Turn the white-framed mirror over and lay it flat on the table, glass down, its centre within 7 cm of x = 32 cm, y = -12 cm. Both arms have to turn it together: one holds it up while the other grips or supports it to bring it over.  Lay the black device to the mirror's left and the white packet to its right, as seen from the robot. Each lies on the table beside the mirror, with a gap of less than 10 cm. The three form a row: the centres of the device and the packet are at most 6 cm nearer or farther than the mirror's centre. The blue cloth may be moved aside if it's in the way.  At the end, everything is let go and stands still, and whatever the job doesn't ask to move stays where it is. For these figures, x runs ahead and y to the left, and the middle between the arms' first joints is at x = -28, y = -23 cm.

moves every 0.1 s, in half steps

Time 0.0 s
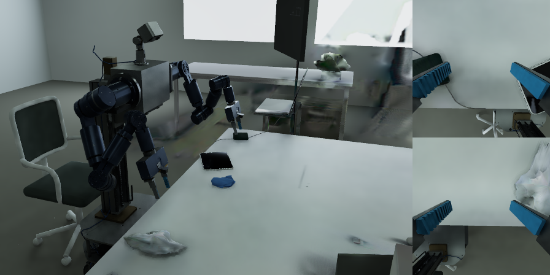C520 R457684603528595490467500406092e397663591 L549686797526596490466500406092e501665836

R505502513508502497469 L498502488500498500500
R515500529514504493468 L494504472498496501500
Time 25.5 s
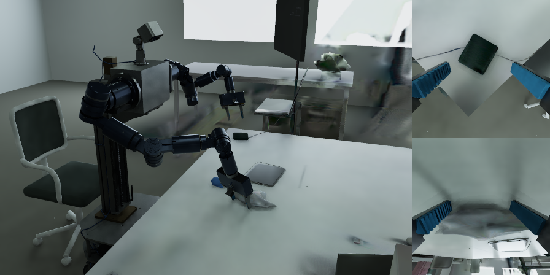C520 R539708624528593522437501578092e448638608 L549682847519590460410499456093e473642888

hold
R492496495 L497512510512500504464
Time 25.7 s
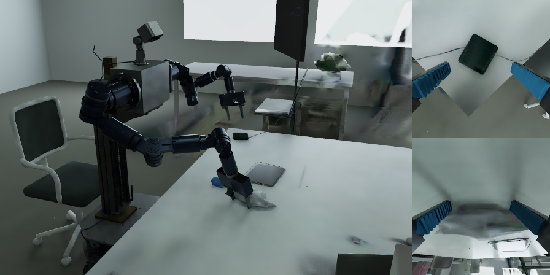C520 R540707624528593522437501577092e448638607 L549683848518591462410499455084e474641888

R485492488 L494522519522500509464
R464482477 L493542532533502516482
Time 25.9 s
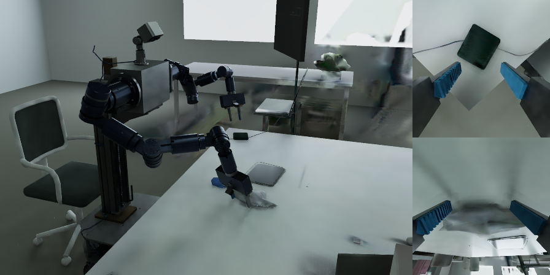C520 R538705623529593523436501577092e446638605 L548686850514595471410499455060e476638890

R447470470 L492558543544504520500
R431456468 L493570534531504514500
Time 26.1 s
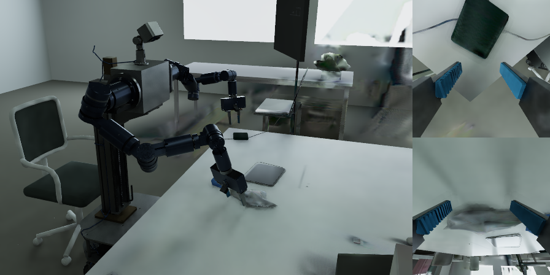C520 R531700620529593523436501577092e441641599 L547693855507599485410500457058e480633891

R420442472 L496578523515502507500
R416438473e445526460 L496568508508500504500
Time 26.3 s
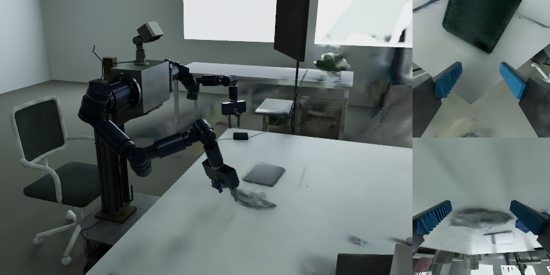C520 R523694617529593522437501577092e435643593 L547701857505599490410500457058e481633891

R416440475e450522469 L501550497
R441458483 L508528482e509518488
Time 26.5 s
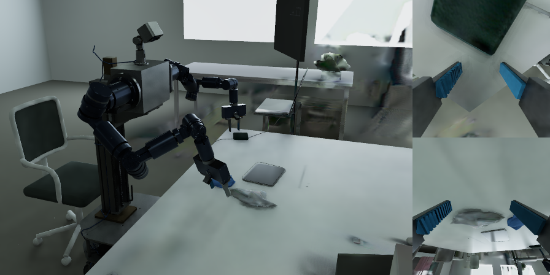C520 R515688615529593522437502578092e430645590 L547706856504599491410500457058e481635891

R462472488 L514510469e520512486
R481488494 L523502458
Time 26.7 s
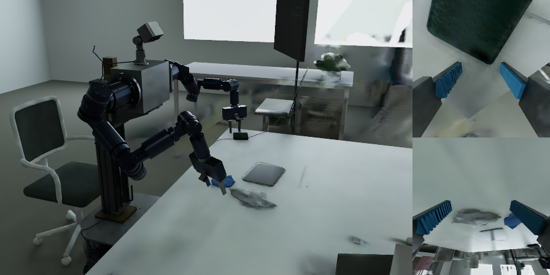C520 R511685614529593522437502577092e428645589 L549707852504600491410500457058e484636889

R495498498 L527500445
L532498435497502499500
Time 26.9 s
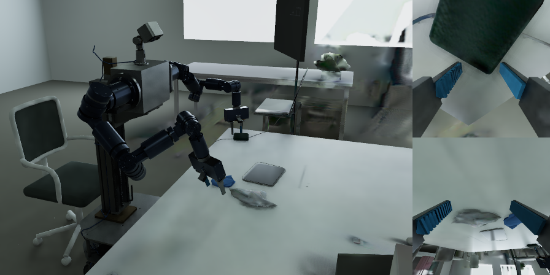C520 R511685614529593522437502577092e428646589 L551707846504600491410500457058e489636887

L534498430
L537496427
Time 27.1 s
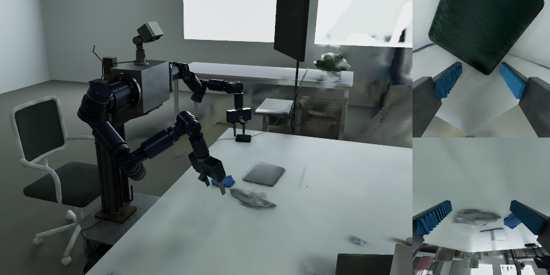C520 R511685614529593522437502577092e428646589 L555707838504599490410499457058e495636883

L537496427
Re503508509 L535496428
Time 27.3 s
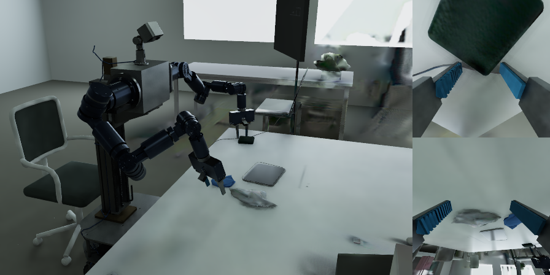C520 R511685614529593522437502578092e428646589 L559707830504599490410499457058e500638879

Re504508511 L536496423497500497500
L537498427
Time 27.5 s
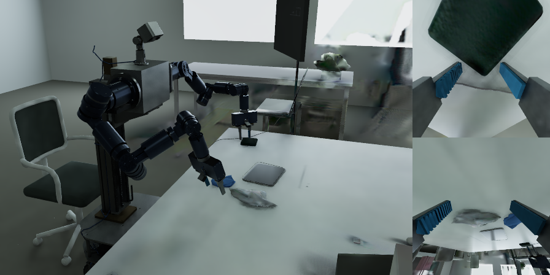C520 R511685614529593522437501578092e428646589 L563707823505599489410500457058e505640873

L535498428
L535496426
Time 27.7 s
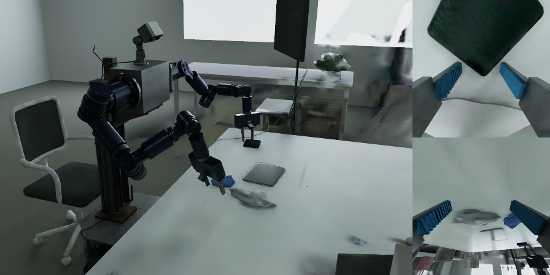C520 R511685614529593522437501578092e428646590 L566707815505599489410500457058e510641866

L535496426
L535498428497500499500
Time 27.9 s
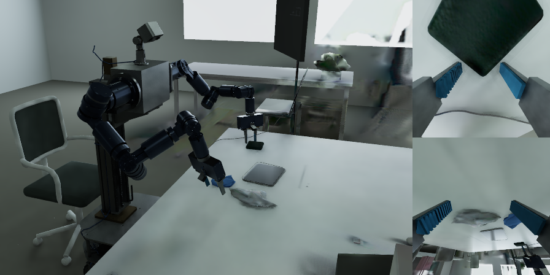C520 R511685614529593522437501578092e428646590 L570707807505599489410500457058e514642859

L533498428
L533498426
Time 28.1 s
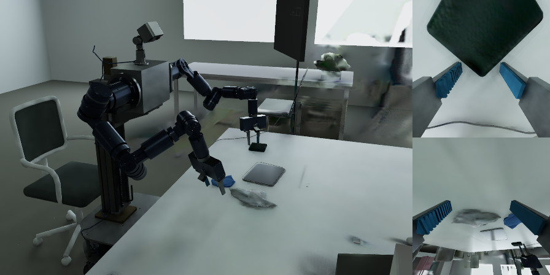C520 R511685614529593522437501578092e428646590 L573707800505599488410500457058e518642853

L535498426497502499500
L535498426
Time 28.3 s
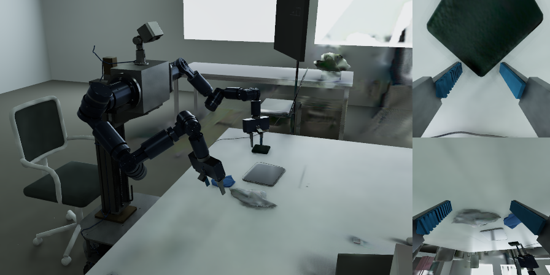C520 R511685614529593522437501578092e428646590 L577708792505599488410499457058e521641845

L535496426
L534496424
